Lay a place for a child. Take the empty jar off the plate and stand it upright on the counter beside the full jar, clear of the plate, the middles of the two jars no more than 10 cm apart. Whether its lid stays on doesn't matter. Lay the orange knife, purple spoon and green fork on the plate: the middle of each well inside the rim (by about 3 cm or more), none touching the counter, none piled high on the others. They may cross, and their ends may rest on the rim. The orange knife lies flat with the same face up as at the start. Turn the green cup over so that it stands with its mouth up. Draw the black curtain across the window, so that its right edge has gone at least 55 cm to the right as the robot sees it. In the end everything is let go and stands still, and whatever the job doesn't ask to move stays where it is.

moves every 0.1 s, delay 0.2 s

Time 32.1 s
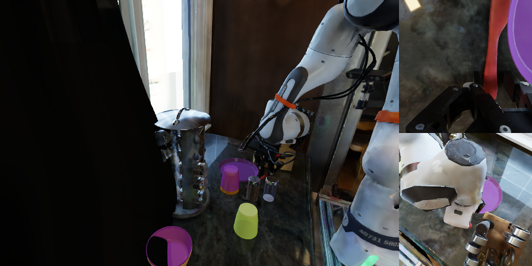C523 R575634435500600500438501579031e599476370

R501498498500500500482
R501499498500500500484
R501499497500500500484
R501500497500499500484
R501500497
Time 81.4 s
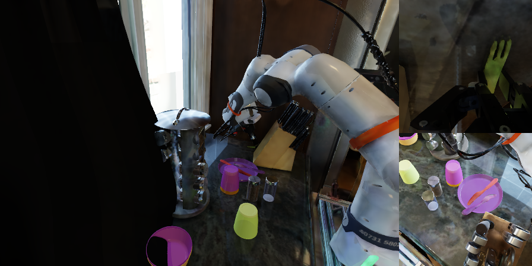C523 R586634505545589497507499600021e564519400

hold
hold
hold
hold
hold
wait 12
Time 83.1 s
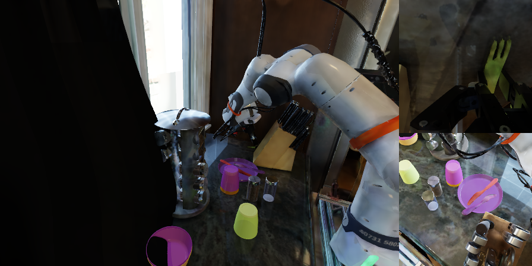C523 R586634504545589497507499600021e563519399

R499491500
R497483499
R489466497
R481450496
R479448496
R482452496
R491467499
R499481501
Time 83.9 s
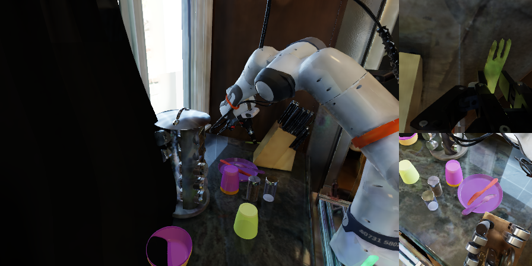C523 R580623502544590497507500600021e563514396

R505491503
R507495504500500497490
R506495504500500497490
R505494505500500497490
R504494505
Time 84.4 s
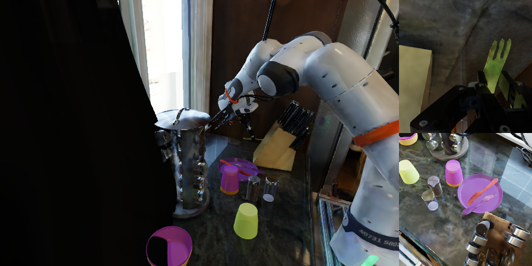C523 R577618501543590497507500600021e564511394

R502495505
R500496505
R499498505
R499500504
R500502503
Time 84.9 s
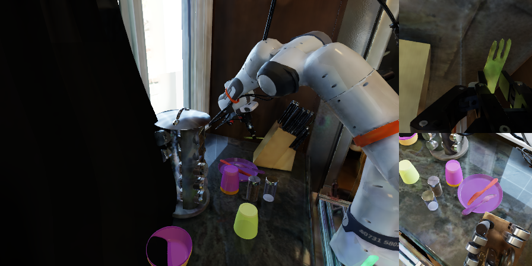C523 R579617502545589497507500600021e564511394

R500503502
R500504501
R499504501
R499504501
R499503501
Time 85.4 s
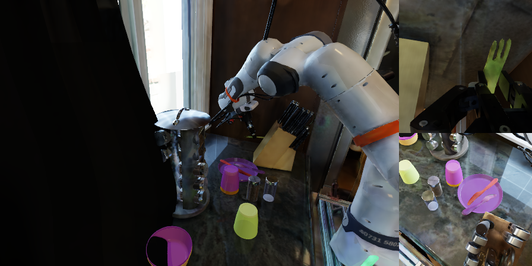C523 R579616502545589497508500600021e564511394

hold
hold
hold
hold
hold
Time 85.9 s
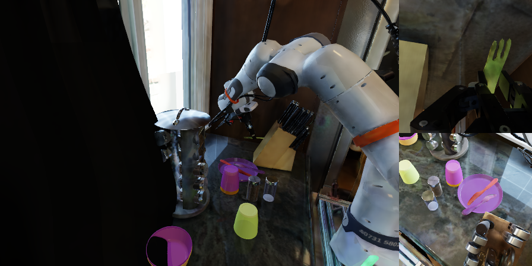C523 R579617503545589497507500600021e564512395

hold
R493497499499497501490
R486494499498495503490
R467487498494487507490
R451480496490480510490
R440474487486469516490
R435471480483461520490
R448475470483458522490
R462481463484458523490
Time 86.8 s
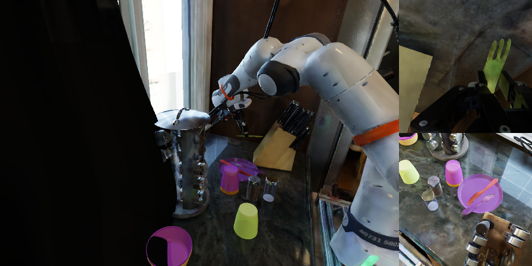C523 R564614503539592499485508599021e565510394

R476489457486460523490
R483495453488460523490
R485498449490460522490
R485499446492460522490
R483498445495460522490
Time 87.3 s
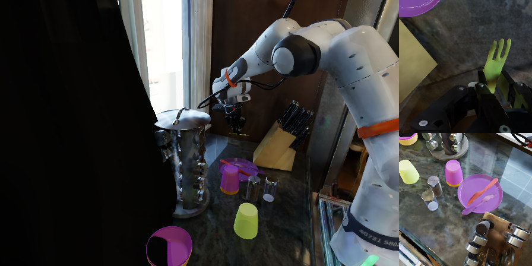C523 R552609495519598497435515575021e573499390

R483497445497460521490
R484496444500459521490
R485495443501459520490
R485495441504458519490
R486495440507457518490
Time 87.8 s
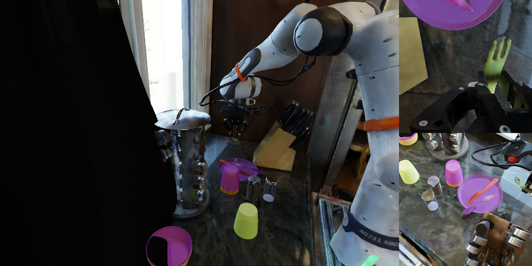C523 R545609481499600496405500531021e582488384

R486494438510456516490
R487494435512455515490
R487494433515454512490
R488494432518454510490
R498497431519456507490
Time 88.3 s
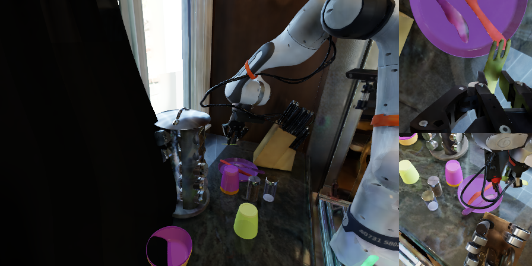C523 R538610465482598500405482474021e591480374

R508499431519459504490
R529505431518464502490
R544508432517469500490
R550514439513476499490
R550517446511481499490
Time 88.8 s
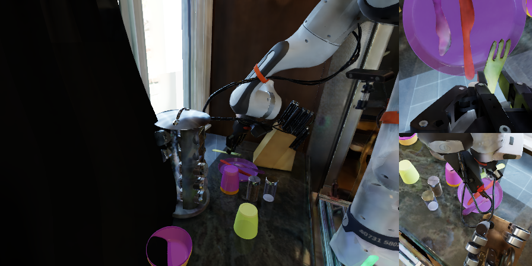C523 R536611445473596510434489425020e597475363

R536521460507488500490
R525525473505493500490
R515524485503496500490
R510526493502498498490
R509525498501499497490
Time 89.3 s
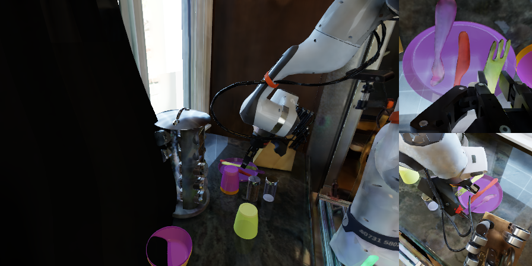C523 R548619430470594515450498413020e601473358

R508523501501500497490
R508520501501500497490
R507517500
R507513499
R506510497
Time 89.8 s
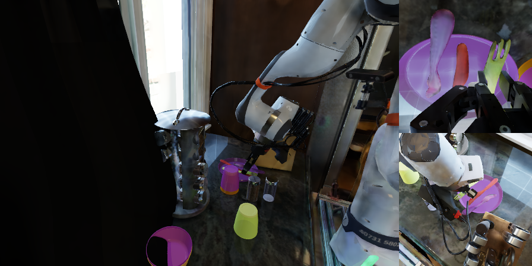C523 R549625429470594515451498413020e595475362

R507507496
R507506496
R507505495
R507505495
R507504496500500498514
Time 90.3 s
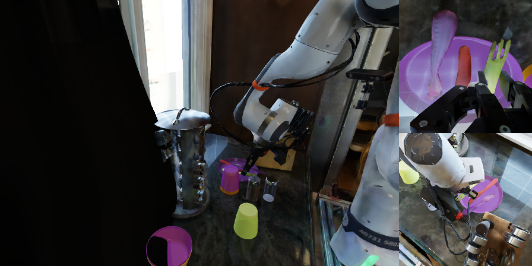C523 R549627430470594515451499413020e592476363

R506503497500500498510
R505502498500500499510
R504501498500500499506
R503500498
R502499499
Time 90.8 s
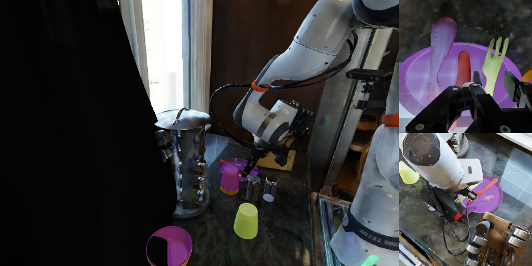C523 R550628429472595515451500413031e591476363

hold
hold
hold
hold
hold
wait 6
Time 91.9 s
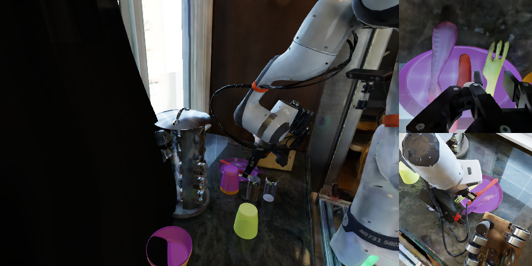C523 R551628429472595515451500413030e591476364

hold
hold
hold
hold
hold
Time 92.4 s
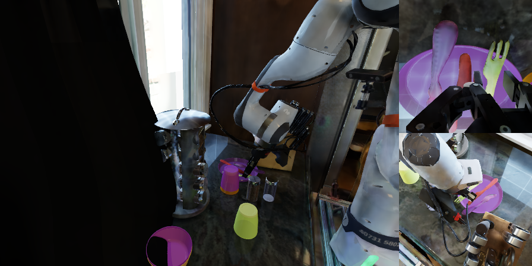C523 R551628429472595515452500412030e591476364

hold
hold
hold
hold
hold
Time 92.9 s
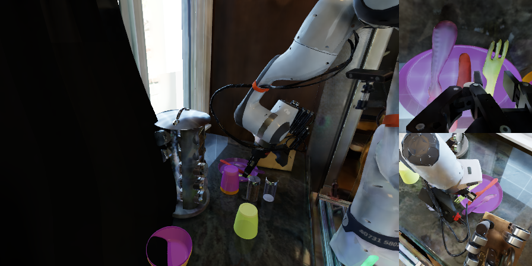C523 R551628429472595516451500413030e592476363

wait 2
R500493500
R500486500
R500475499
R500467498
R500462492501497502500
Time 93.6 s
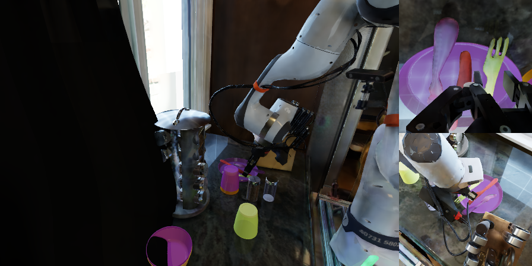C523 R551626429473595515452500412030e594475362

R500460487501494503500
R500461475499485503509
R498463464498477502509
R495461451498466502517
R491458441498458503509
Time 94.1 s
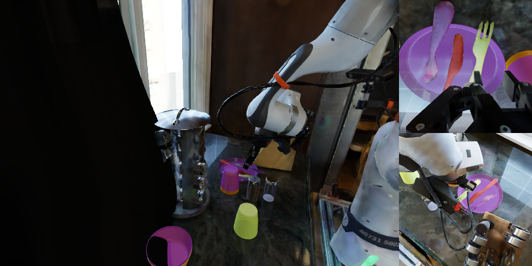C523 R549615425472595512461500408034e609472352

R490458435499452504518
R490458434500449505510
R488474433500448507519
R486490432500447508510
R485506432499447508519
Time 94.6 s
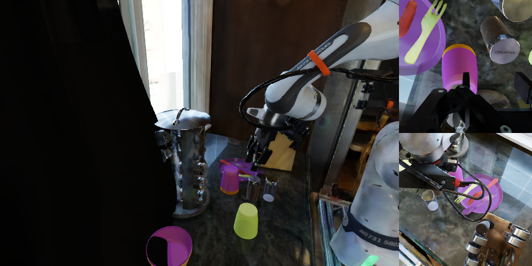C523 R546602402469595490515495401056e628472337

R486516434498447508510
R486518443497453508515
R486516451497459508507e479493527
R487513467497470506508e474492521
R488511479497478504500
